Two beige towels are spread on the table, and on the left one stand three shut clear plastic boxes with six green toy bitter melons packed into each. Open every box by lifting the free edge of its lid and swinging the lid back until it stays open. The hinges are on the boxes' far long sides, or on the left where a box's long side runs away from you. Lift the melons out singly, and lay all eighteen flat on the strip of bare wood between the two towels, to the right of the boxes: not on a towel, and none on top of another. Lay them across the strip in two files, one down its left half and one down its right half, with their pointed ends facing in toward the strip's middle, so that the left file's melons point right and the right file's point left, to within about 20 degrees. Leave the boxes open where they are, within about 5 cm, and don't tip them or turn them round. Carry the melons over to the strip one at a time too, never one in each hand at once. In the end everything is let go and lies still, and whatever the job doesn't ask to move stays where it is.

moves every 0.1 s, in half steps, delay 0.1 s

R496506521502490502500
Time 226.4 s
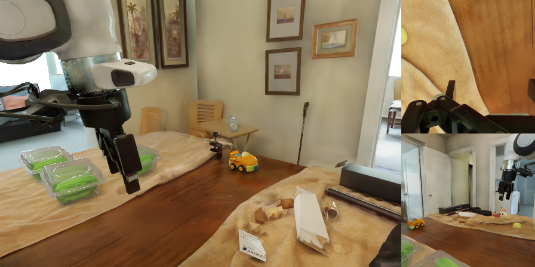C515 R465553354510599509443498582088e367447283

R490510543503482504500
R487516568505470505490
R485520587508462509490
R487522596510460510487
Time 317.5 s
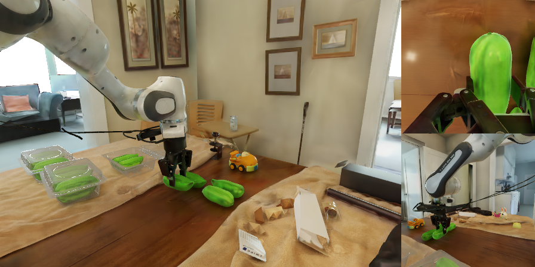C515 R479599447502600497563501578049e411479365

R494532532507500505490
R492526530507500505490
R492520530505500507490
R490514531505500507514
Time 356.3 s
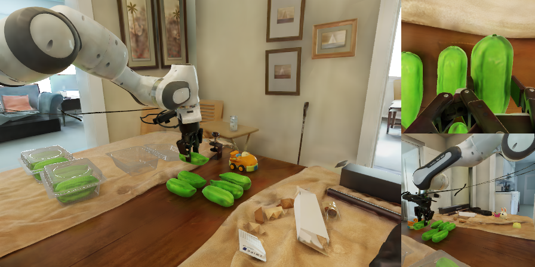C515 R492589476505598517555483582048e421494370

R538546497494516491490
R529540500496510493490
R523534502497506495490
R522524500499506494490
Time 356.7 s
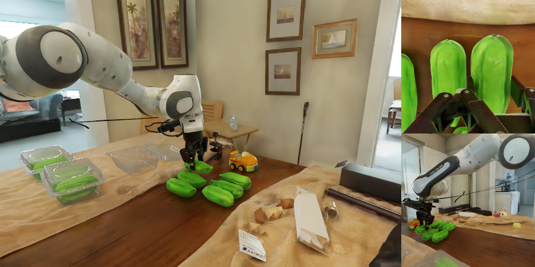C515 R495597476508599514561484578048e422501372

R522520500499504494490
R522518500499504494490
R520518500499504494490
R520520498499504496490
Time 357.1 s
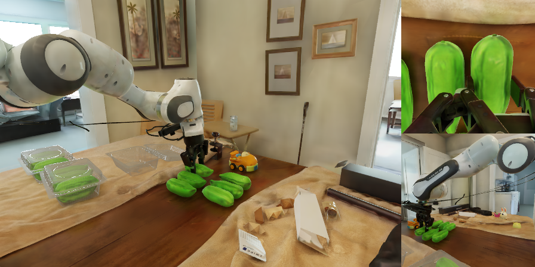C515 R496600476508599514561484578048e423504373

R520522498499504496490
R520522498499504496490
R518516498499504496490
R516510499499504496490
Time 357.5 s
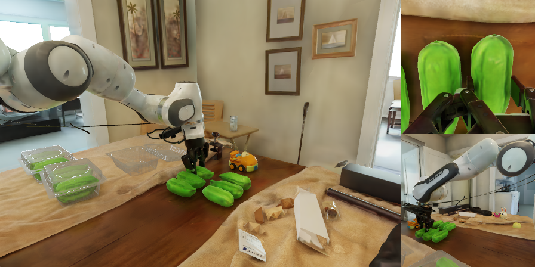C515 R497603476509599514561484578048e423506373

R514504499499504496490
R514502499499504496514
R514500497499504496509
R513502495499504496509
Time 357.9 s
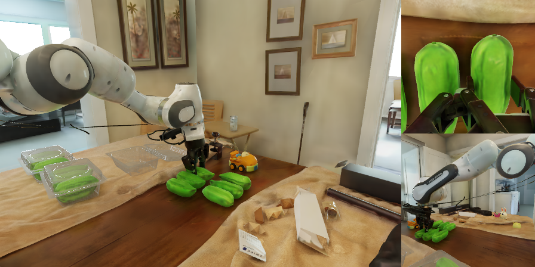C515 R497603477509599514561484578050e423508373

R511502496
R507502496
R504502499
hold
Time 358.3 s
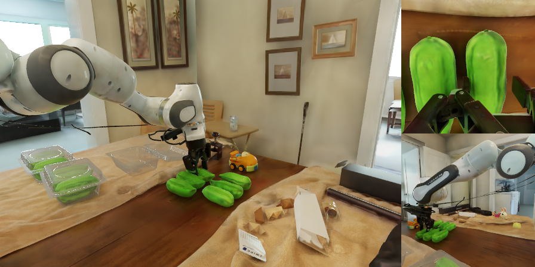C515 R499603476511599513562483577057e424508373

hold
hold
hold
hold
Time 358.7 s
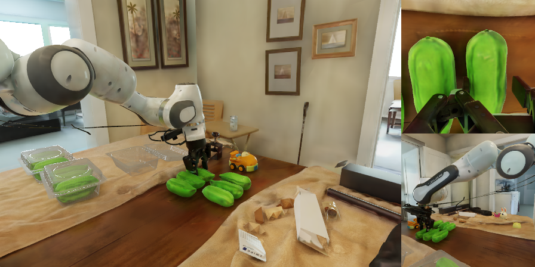C515 R499604476511599513562483577057e424508373

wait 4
R495478495
R490456492
R461428477499492496494
R431406461501484494494
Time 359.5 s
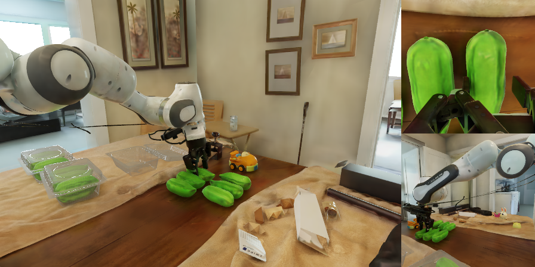C515 R499602477512598514561482577056e423506373

R404416446498476492487
R384434431496472493491
R384456419495472493494
R387470412494472491491
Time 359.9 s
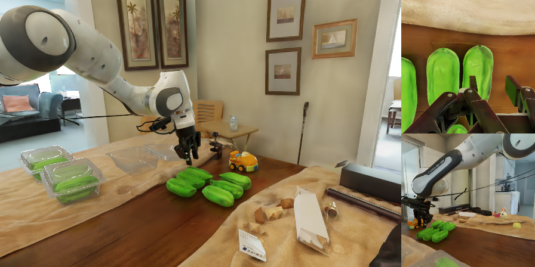C515 R489591477516597518553476582041e416491371

R394476409494470489491
R400474410496472489491
R405472411496472489491
R407470410496472489491
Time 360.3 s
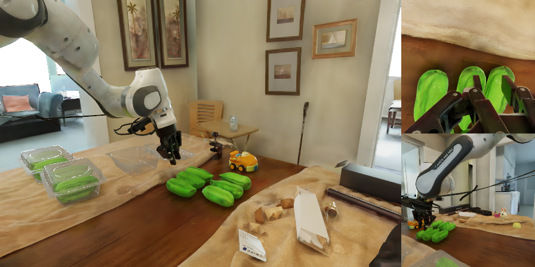C515 R474588472519596520539474588031e407477366

R409468414495472487494
R412468416495472487491
R412468418497472486491
R415470419497474486493
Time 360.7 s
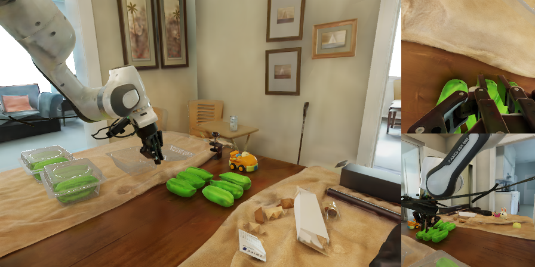C515 R460586465523595522524473593018e399468360

R415470421497476486493
R415470423497478486493
R418472425498480488495
R418472427498480488495
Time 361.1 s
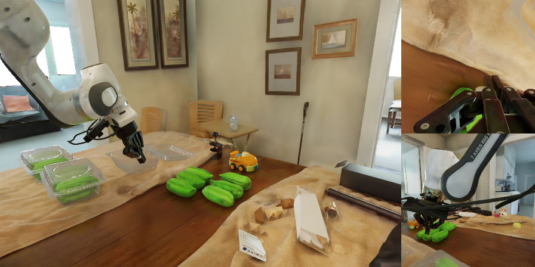C515 R446583459528593524507473596007e392461353

R418474427498480488495
R421476430498480488495
R419478430498480488500
R419478432498480488500
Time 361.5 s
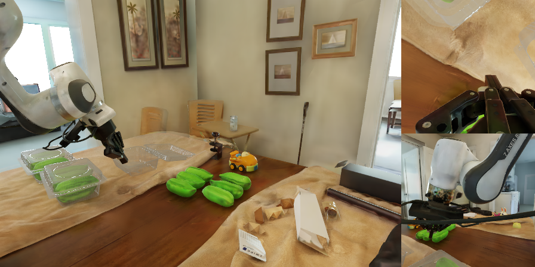C515 R432581453532591527492474596002e385455346

R422480434498480488500
R422480436498482490490
R422482438496482491498
R425482440496482489498
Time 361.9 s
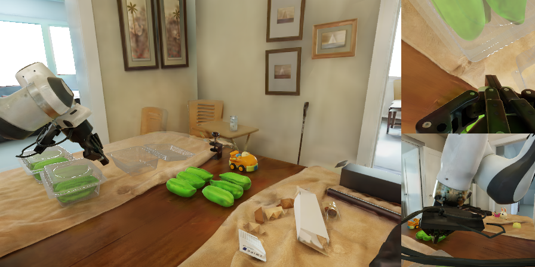C515 R418579447536588530477477595001e381452339

R426482437493482487500
R429482439493484487500
R431482440493484487500
R431482440493484485500
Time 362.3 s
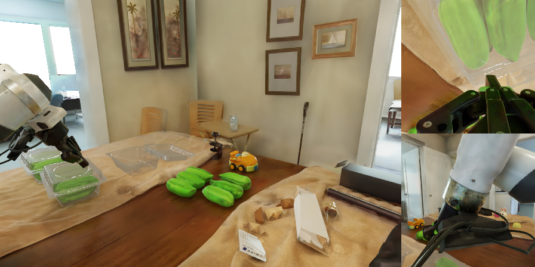C515 R404579442539586533464481591000e379449333

R431482440493484485500
R431482442493484485500
R429482443493484485500
R432482446493484483500
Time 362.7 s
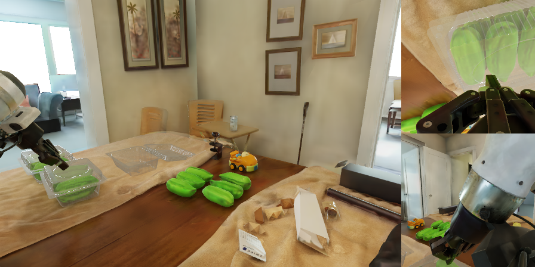C515 R391578436542583535452488587000e379447328

R441484451495486485500
R459484457495490487500
R472486461496494489500
R481486465496496491500
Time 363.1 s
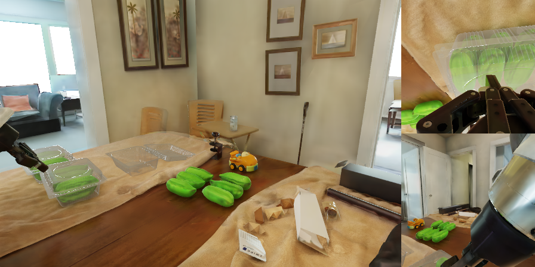C515 R379577431545581538443494582000e379446325

R486488470496496493500
R490488471497498495500
R497488474497500495500
R499488476497500495500
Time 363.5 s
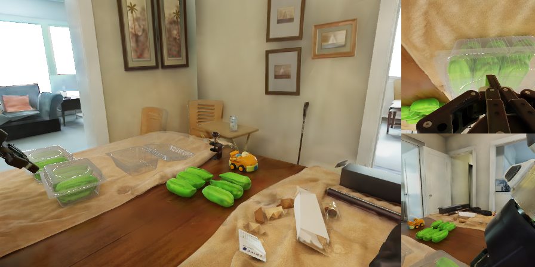C515 R374576429546580539440496580000e378446324

R499490476497500495500
R499490476497500495500
R501490475495500495500
R506490476
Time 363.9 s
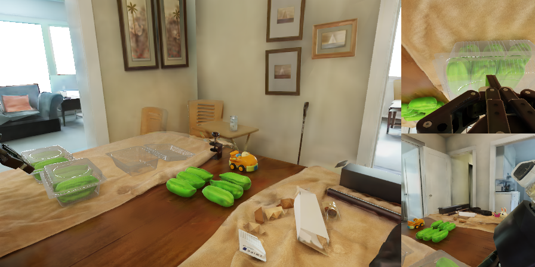C515 R371576428547579540438498578000e378446323

R512490479
R515490481
R517490482
R517490482
R517490482
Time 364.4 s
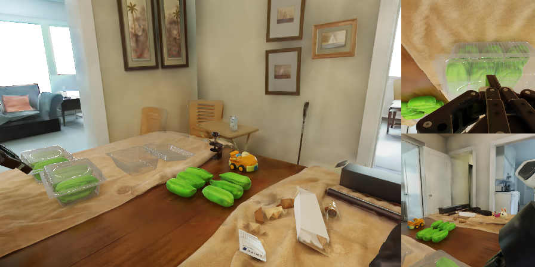C515 R370576427548578540437499578000e378446323

R513492483
R509496486
R504498489
R503500495
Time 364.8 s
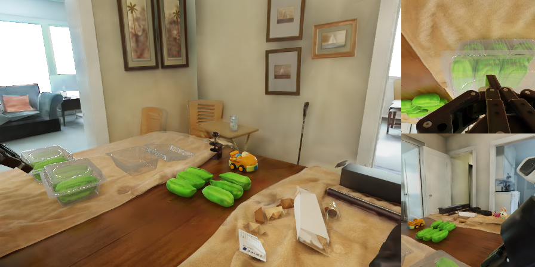C515 R372575425549578538438500579000e379445322

hold
hold
hold
R498502502
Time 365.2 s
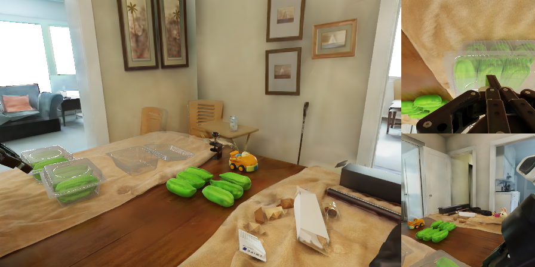C515 R372575424548579537438500579000e380445321

R498502502
R498502502
R501502504
R501502504
R501502504
R501502504
R501502504
R501502504
R501502504
hold
R499500504
R499500504
R499500504
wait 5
R500520502
R501542506
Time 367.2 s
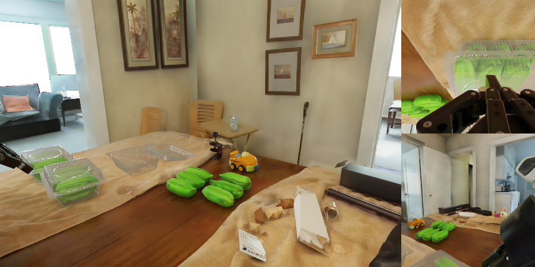C515 R372575425549579537438501579000e379445322

R504562509
R507576513502502500500
R507574517
R506568519
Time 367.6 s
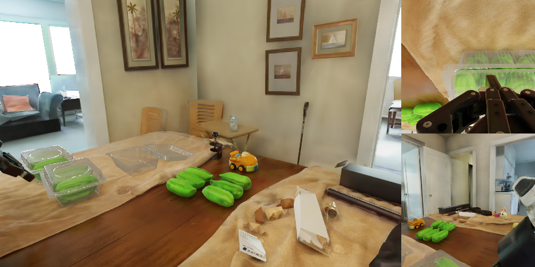C515 R373583425548580536439501579000e374447326

R504558520
R504552518
R505542517
R507536517
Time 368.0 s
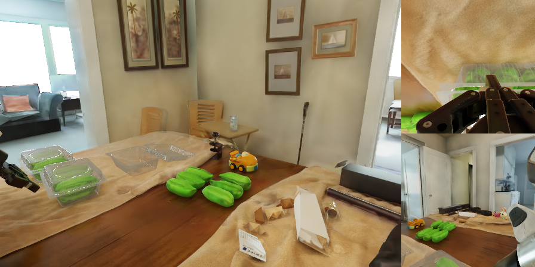C515 R374592426549580535440502580000e367451333

R511522516
R514512518
R514504518
R514498520
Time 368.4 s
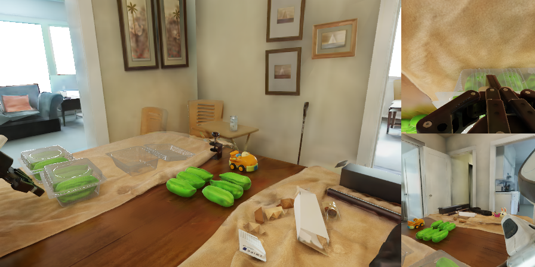C515 R376595428550579536440502580000e364453336

R511490516
R511484512
R511472512
R512462510
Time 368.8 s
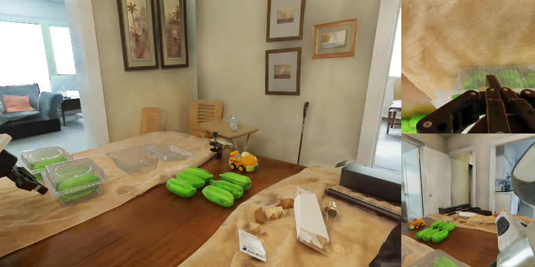C515 R377595430550579536441501581000e364453337

R516446511
R520432510
R536404517
R547380523
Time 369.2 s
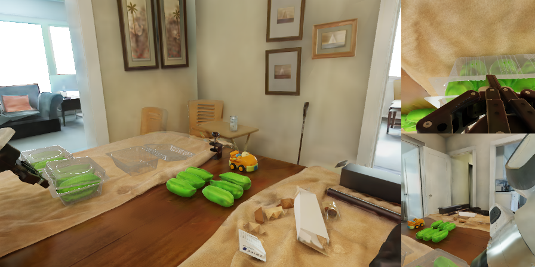C515 R379590433549579537440500580000e368452335

R561368531
R570366533
R579378537
R586392542
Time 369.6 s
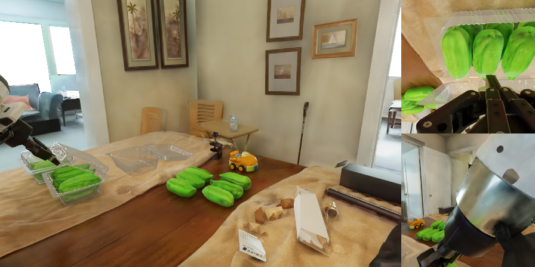C515 R387572441549578538440499580000e377448329

R584418544
R580438543
R570456543
R567472548
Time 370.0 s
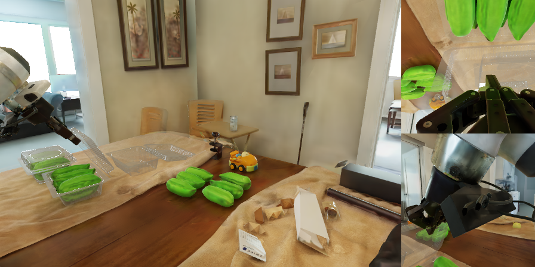C515 R401560448549579538440499580000e383446326

R566486554
R569496560
R564506557
R558510554
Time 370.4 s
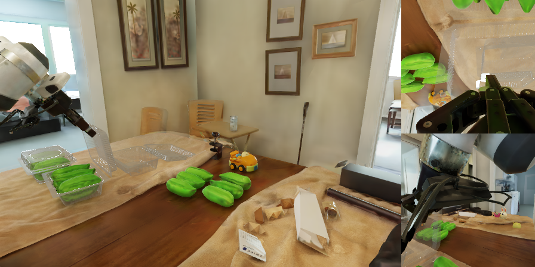C515 R412556455548579537440499580000e383447329

R523496532496498499514
R492480512
R454480505481500508522
R431488500468504513514
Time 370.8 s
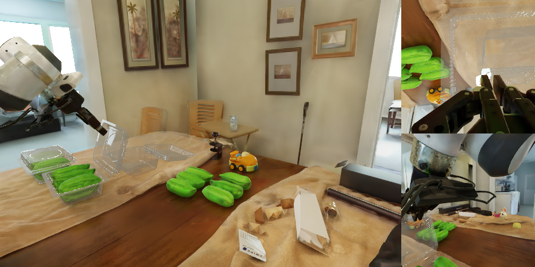C515 R416556460548580536441499580013e382449334

R419500504456504517530
R419512512453504520524
R426528519453504518530
R433538523451506518521
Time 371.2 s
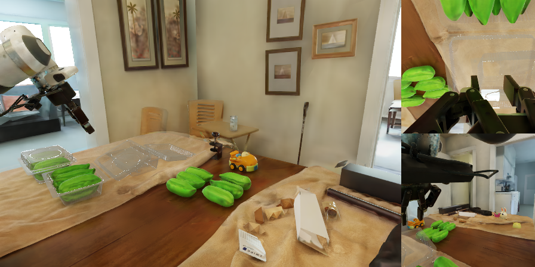C515 R404555460540590518443509582042e378451338

R436544527450506516522
R434548529449506518513
R435548531451504518513
R439546531454504517507
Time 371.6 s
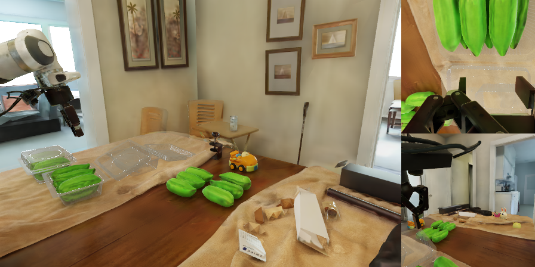C515 R394561461530595494445522581066e374460350

R453540528464504513500
R460534524469502510500
R467526519473502509500
R471520516477502509500
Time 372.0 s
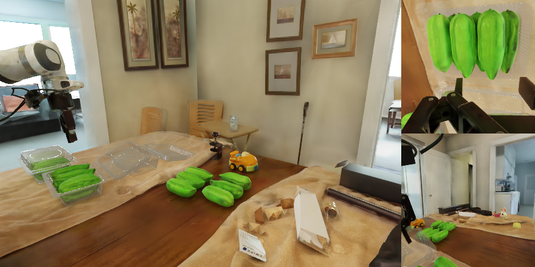C515 R386567464523594477445532577072e372472363

R476514513481502506500
R480512510483502505500
R481510508485502505500
R483510507487502505500
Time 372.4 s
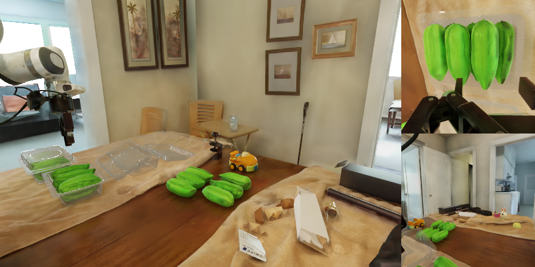C515 R382570465520593468445537575072e372481370

R485510505487502505500
R487508505487502505500
R490504502491500504500
R495502503495500503500
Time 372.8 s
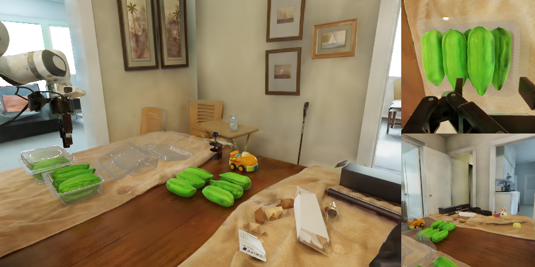C515 R380571466518591463445540573072e372487373

R498498498
R499496494
R498494492
R498494492
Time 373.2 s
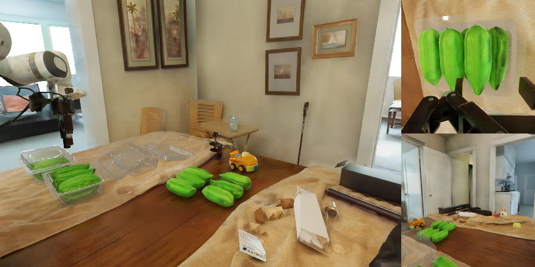C515 R380572467517591463445540573072e373490375

R499496494
hold
hold
hold
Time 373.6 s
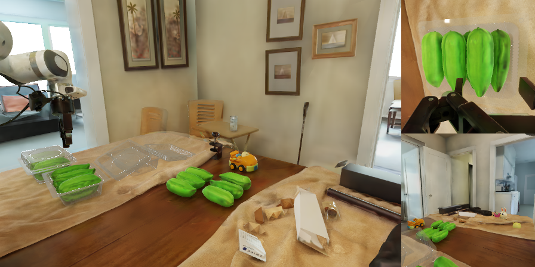C515 R380571467516591462444541573072e373490375

hold
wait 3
R506518491
R511536484
R515556475500498498495
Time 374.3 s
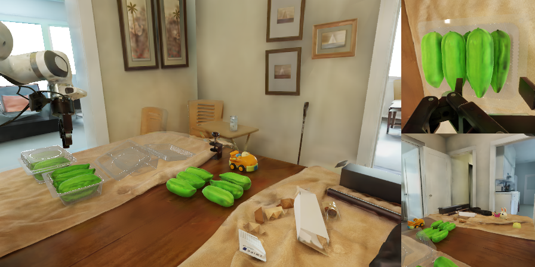C515 R380572466516591461445541572072e373490375

R518568470500498500495
R518568466
R515564462
R511550463
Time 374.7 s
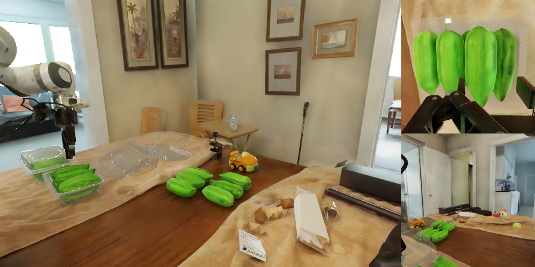C515 R382582464516590460444542572066e373490375

R507540464
R507534464
R509534464
R506522468
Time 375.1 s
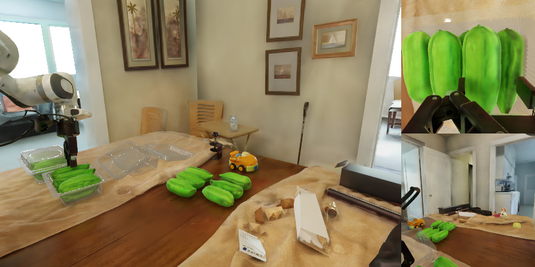C515 R384591461516590460444542572066e373490375

R505508475
R502496479
R502494481
R503494483504498497460
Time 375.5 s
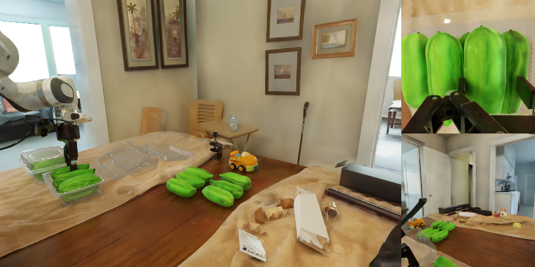C515 R384594459516590460444542572066e373489374

R503494483504498497460
R504496481502498498460
R506502478499498496460
R508508480497500496460
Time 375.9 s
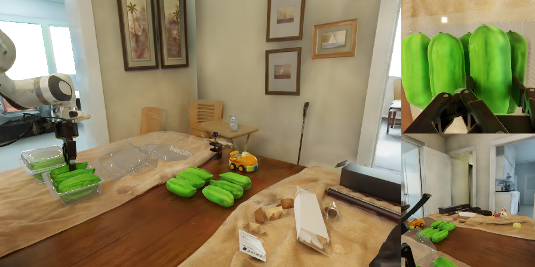C515 R383592460516591462444540572048e373486373

R509512484497500496460
R509510492498502498460
R506506499
R504502501
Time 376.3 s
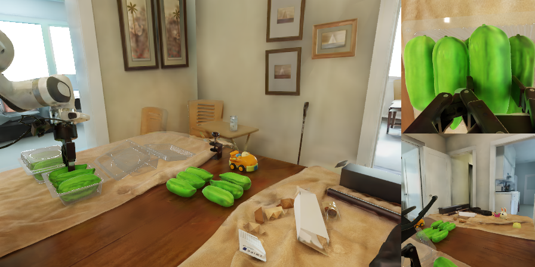C515 R384593457517591462443541572048e372484372

R504502501
R504502501
R499488506
R496476511
R491460516
R484444522
R477418529
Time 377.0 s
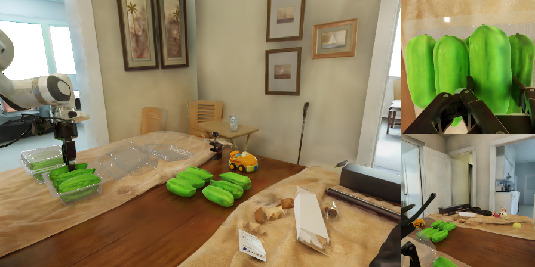C515 R384591458517591462444541572048e372484372

R471400536
R476420531
R484450522
R490478512
